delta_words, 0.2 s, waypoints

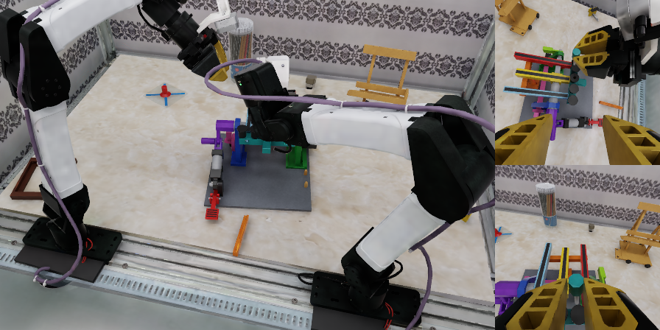R 60 526 731, 13 37 92, 99 -9 -10, 13. L -53 467 746, 67 72 -17, -1 -22 -98, 48. Camera 755, 0 70 71, 100 1 0

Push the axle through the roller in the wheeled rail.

R left 17 up 19 near 8 tipaway 7 ccw 1 tipleft 5 close 13 L right 0 open 1
